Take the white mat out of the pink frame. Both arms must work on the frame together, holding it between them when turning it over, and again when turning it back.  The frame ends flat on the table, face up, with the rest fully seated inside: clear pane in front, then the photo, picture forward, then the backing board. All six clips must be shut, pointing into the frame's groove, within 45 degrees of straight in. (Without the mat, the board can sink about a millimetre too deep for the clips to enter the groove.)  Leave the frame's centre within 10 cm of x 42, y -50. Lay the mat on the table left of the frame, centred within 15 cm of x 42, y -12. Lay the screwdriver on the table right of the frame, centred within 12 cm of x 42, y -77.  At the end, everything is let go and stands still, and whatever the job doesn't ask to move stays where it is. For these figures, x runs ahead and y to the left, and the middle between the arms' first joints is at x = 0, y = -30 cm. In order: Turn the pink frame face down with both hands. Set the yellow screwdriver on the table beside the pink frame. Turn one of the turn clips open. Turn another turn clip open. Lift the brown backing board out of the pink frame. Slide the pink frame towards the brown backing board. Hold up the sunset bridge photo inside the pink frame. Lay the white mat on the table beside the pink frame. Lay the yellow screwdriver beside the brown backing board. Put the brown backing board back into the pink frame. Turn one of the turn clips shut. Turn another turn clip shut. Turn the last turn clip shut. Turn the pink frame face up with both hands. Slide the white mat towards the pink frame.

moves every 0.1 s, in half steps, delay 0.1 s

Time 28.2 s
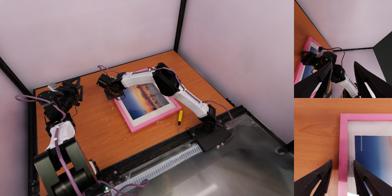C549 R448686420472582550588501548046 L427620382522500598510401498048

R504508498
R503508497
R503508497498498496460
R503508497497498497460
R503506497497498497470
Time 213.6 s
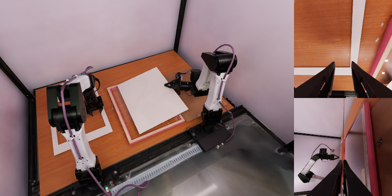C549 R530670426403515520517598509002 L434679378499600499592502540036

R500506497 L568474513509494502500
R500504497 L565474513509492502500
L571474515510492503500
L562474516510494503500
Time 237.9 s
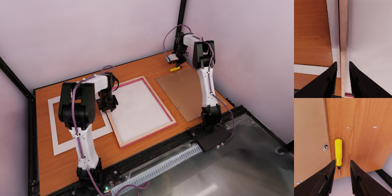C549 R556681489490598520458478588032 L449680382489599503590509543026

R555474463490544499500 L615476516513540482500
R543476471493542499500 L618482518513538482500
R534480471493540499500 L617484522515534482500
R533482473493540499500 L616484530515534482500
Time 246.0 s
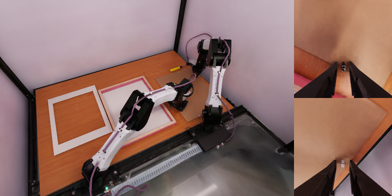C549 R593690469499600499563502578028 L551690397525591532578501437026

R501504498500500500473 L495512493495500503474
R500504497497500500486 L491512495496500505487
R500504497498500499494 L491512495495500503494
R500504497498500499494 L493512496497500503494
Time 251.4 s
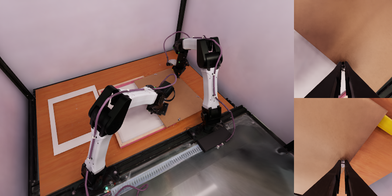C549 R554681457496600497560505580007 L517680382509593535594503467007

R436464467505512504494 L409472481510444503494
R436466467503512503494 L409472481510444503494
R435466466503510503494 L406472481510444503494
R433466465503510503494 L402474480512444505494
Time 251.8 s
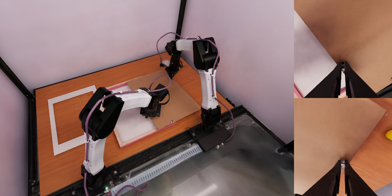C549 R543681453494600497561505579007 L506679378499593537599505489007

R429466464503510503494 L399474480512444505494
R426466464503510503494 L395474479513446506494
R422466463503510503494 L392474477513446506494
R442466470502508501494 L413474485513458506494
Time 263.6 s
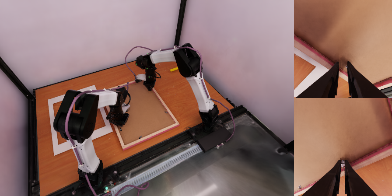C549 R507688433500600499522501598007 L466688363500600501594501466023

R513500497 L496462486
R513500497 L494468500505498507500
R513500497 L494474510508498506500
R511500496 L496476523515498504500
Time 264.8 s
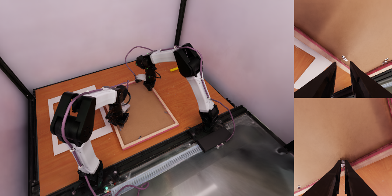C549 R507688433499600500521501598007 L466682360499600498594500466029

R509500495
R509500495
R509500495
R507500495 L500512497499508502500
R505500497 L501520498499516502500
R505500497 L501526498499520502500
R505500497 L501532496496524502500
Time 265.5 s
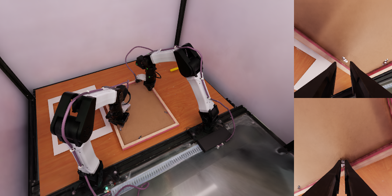C549 R507688433499600500521501598007 L466682361500600500593500464029

R505500497 L501532490493520502500
R504500498 L499538483492516504500
R504500498 L498538480492512504500
R503500497 L497542479492510504500
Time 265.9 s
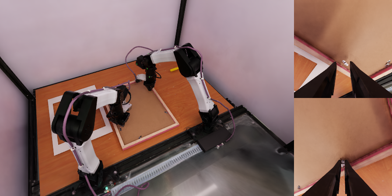C549 R507688433499600499521501598007 L467684363500600501591500459029

R503500497 L497540479490508502500
R503500497 L495534481490506502500
R503500497 L495528481492506504500
R503500497 L495524481492506504500
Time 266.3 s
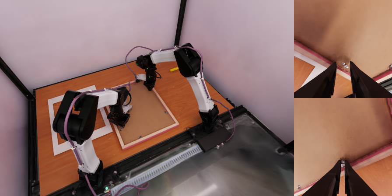C549 R508688433499600499521501598007 L467686363500600501590500457029

R503500497 L495524478492506504500
R503500497 L495524478490506502500
R503500497 L497520479490506502500
R503500497 L497512487493504502500
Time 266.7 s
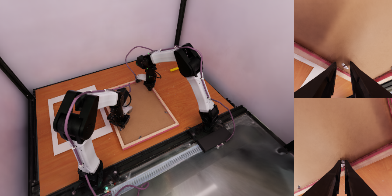C549 R508688433499600499521501598007 L467688362500600501590500456029

R503500497 L497508487
L495506488
L495506488
L496506489
L496506489
L496506489
L496506489
L496506489
L496506489
L496506489
L496506489
L496506489
L495506488496490502500
L495506488496480502500
L493506486496470502493
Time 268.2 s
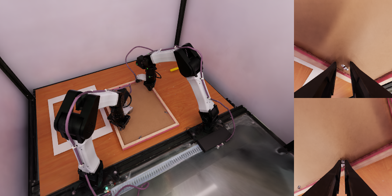C549 R508688433499600499521501598007 L467688362500600500589500455029

L492506488496464502493
L492506488496460502491
L491504489496458502495
L489506491496456502493
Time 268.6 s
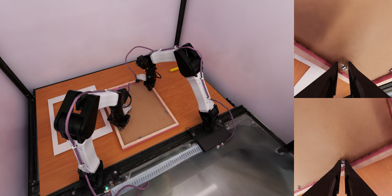C549 R508688433499600499521501598007 L467688362500600500594500466021

L489504491497456503495
L491504492496456502493
L492506491497456500495
L492506491497464500500
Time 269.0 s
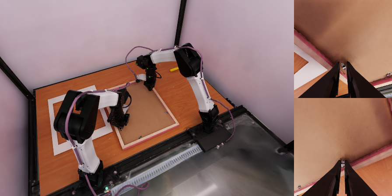C549 R508688433499600499521501598007 L467688362499600500598501481014

L495506491497474500500
L496506492497482500488
L496506492497486500488
L496506492496490499490
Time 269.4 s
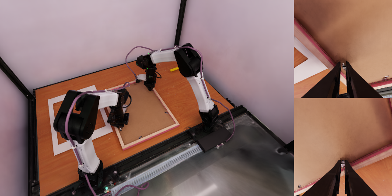C549 R508688433500600499521501598007 L467688362499600500600501490010

L496506492496490499491
L495506491496492499491
L496506492496492499491
L496506492496492499491
L496506492496492499491
L496506492496492499491
L498506490496492499491
L498506490496492499491
L498506490496492499491
L496504492496492499491
L497504495496498499491
R498500499502496501494 L495504496496506499491
L495504496496512499491
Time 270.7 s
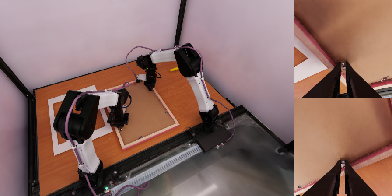C549 R508688433500600499521501598007 L467688362499600500600501491010

L498504496496516499491
L497504495496520499491
L497504495496520499491
L495504496496522499491
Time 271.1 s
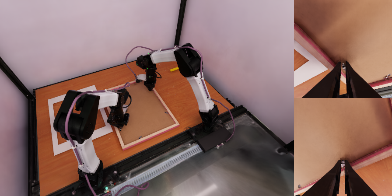C549 R508688433500600499521501598007 L467688361499600500599501483010

L495504496496522499491
L495504496496522499491
L495504496497520500491
L495504496497514500492
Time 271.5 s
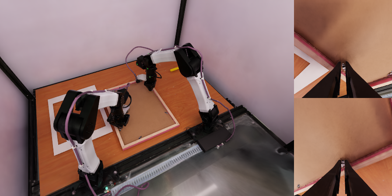C549 R508688432500600499520501598007 L467688361499600500596501472009

L495504496497508500492
L497502497
L497504497
L497502497
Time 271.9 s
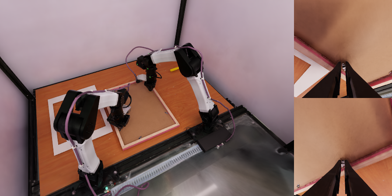C549 R508688432500600499520501598007 L467688361499600500594501467009

L497504497
L497504497
L497502497
L497504497
L497502497
L497504497
L497504497
L497504497
L497504497
L497502497
L497504497
L497504497
L497504497
L497504497
L497504497
L497502497
L497504497
L497504497
L497504497
L497504497
R503498503 L501502498
R507498504500502500494 L504502501496500499492
R510496503 L509502502
R512496505 L509502505
R512494505 L507502504
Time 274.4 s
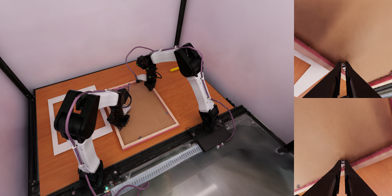C549 R508688432500600499520501598007 L467688361499600499594501466009

R512490505 L506502505
R512488505 L506502505
R512486505 L506502505
R512484505 L506502505
R512480505 L506502505
R512480505 L506502505
R512480505 L506502505
R512480505500486500494 L506502505
R512480505500472500494 L506502505
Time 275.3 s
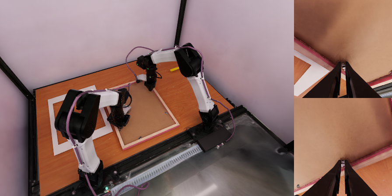C549 R509688432499600499520501598007 L467688361498600498594501466009

R512482505500458500494 L506502505
R509482505500450500494 L505502504
R507484504500442500494 L503502503
R503486503503434500494 L499502502
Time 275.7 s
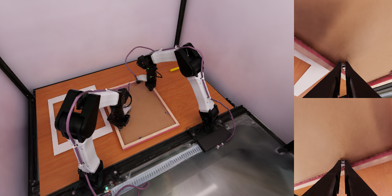C549 R509688432499600498507502600007 L467688361498600499594501466009

R500490500503430500494 L496502499
R496492499503426500494 L491502498
R496492499503438500494 L491502498
R494494498501460498494 L494502498
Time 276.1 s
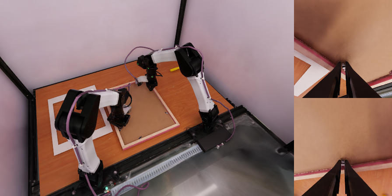C549 R509688432499600498481502598007 L467688361498600499594501466009

R496494499501478498494 L495502496
R496494499501486498494 L495502496
R497494500501492498494 L495502496
R497494500501494498494 L495502496
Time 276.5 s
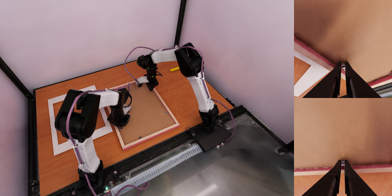C549 R509688432499600498470501596007 L467688361498600499594501465009

R499494502 L495502496
R499494502 L495502496
R499494502 L495502496
R499494502 L495502496
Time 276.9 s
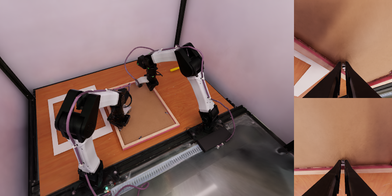C549 R509688432499600498468501595007 L467688361498600499594501465009

R499496502 L495502496
R499496502 L495502496
R497498503 L495502496
L495502496
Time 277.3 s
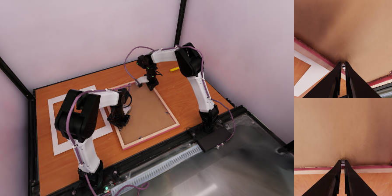C549 R509687432500600498468502595007 L467688361499600499594501465009

L495502496
L495502496
L495502496
L495502496
L495502496
L495502496
L495502496
L495502496
L495502496
L495502496
L495502496
R493502499 L491502495
R490502494 L486502491
R485502493 L482502490
R484502491 L481500489
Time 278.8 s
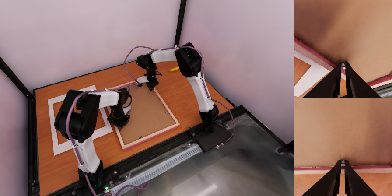C549 R509687432500600498468502595007 L467688361499600499593501464009

R484502491 L481498489
R486502491 L483496489
R488502493 L485494490
R488502493 L486490491
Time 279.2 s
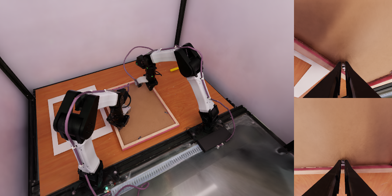C549 R508687432500600499468502595007 L466688361499600499593500464008

R490502494 L486488491
R492502494 L486486491
R494502495 L490486494
R497502497 L490486497
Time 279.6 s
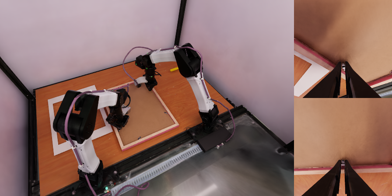C549 R507687432501600499468501595007 L466688360499600498593500464008

L491486498501512498493
L491486498501528498493
L492486501501542498493
L492486501501550498493
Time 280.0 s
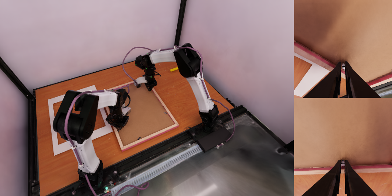C549 R507687431501600499468501595007 L465688360499600498591500458008

R504502501 L493488502501554498493
R507502501 L496488502501556498493
R509502502 L499490502501562498493
R510502503 L503492503501568498493
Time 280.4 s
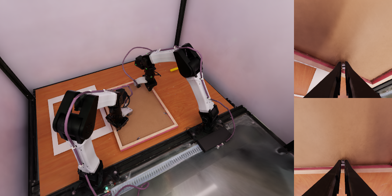C549 R507687431501600499468501595007 L465688360498600498581500441008

R513502506 L505496504501572498493
R518502507 L508498506501566498493
R518502507 L506498508501546498493
R516502506 L506498508501530498493
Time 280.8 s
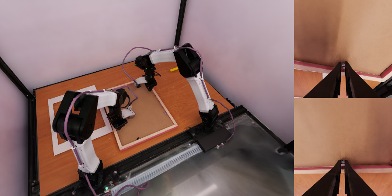C549 R507687431501600499468502595007 L464688360498600498559500419008

R515500504 L506498508503516497493
R515500504 L506498508503508497493
R513498503 L505498509
R510496503 L505498509
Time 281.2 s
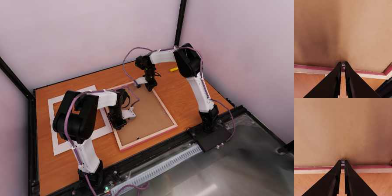C549 R507688431500600498468502595007 L464688360497600498551499414008

R510496503 L505498509
R509496505 L506498508
R507496504 L505498507
R506496505 L505498507
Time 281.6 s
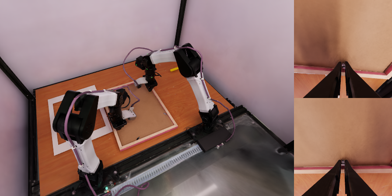C549 R507688431500600498467501594007 L464688360497600498550500414008

R506496505 L505498507
R505496504 L505498507
R505496504 L505498507
R505496504 L505498507
R503496503 L503498505
R503496503 L503498505
R502496501 L503498503
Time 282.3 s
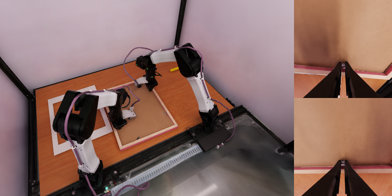C549 R508688431500600498468502595007 L465688361498600499550500414008

R500496500
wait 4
R500498500501500498514 L502498501498498499514
R500498500500500500506 L502498501498498499505
hold
R493502496 L500498500500500500495
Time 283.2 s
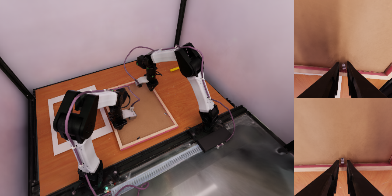C549 R509686432500600499468501595015 L465688361498600499550500414015

R491510492
R489510491
R489510491
R491484492 L500470500
R494456495 L500444500
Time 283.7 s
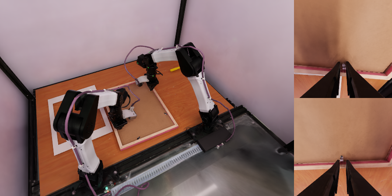C549 R509686433501600500469500595013 L465688361499600498550499414012

R507436464499502502500 L486424530500494500500
R519424430499504502500 L473412563504490498500
R530442402499506502506 L463432581506486500506
R532462391499508502506 L451466577502486501506
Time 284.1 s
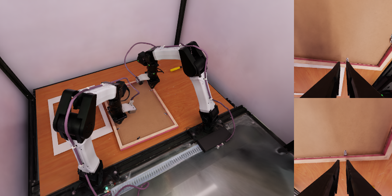C549 R511678429500600500469500595014 L464678367500600499553499415013

R529490397497510500500 L450498563495488503505
R520508433497510500500 L466502537496494502500
R515512439499510502505 L469494550502494501506
R513510438502510504505 L467490558504492501505
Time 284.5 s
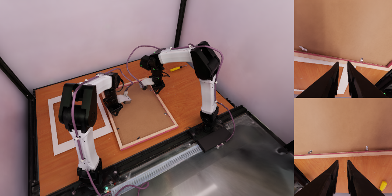C549 R517674414503600498471503596019 L458678376499600496560497420019

R520508417502510504500 L461490577504490501500
R509500440502508507500 L467496558504492501500
R508500441504510508506 L465496554502492501506
R510506441502510507506 L465492554502492501506
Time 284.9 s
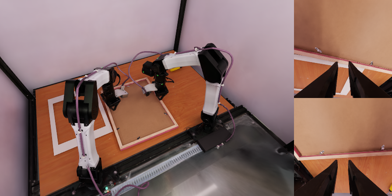C549 R521674403503600498473502596023 L454678386500600497564498423024

R519512425500510503500 L462490570504490501500
R511508437500508503500 L465494557504492501500
R507516451502510504500 L471502538502494501500
R507526464500510503500 L477506530500496503500
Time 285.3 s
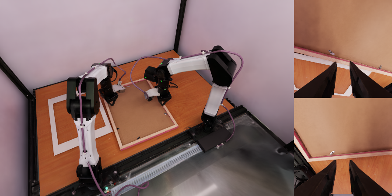C549 R524674393502600499476501597028 L450678395500600498568498427028

R507534467500508503500 L479508532502496501500
R502530473500506503500 L477508530
R497524479500504506500 L477506525503496503500
R494520482502504507500 L481500523504496501500
